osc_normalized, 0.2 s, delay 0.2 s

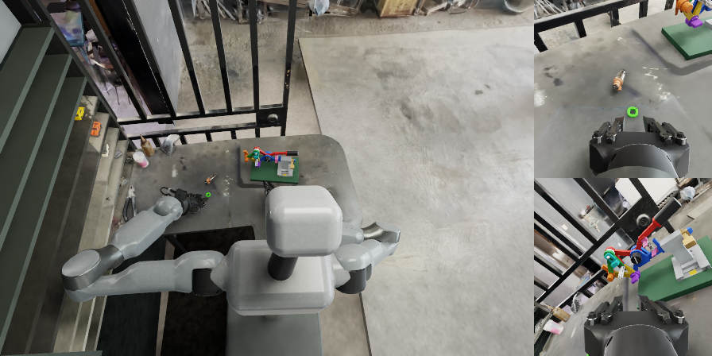R 439 29 133, 86 39 -34, 8 -74 -66, 26. L 420 326 38, 58 -28 -77, -43 -90 0, 35. Camera -184 39 1283, 49 -1 -87, -2 -100 0

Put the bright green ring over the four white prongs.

[0.000, 0.000, 0.000, 0.000, 0.000, 0.000, 0.40, 0.043, -0.019, -0.052, 0.000, 0.000, 0.000, 0.15]
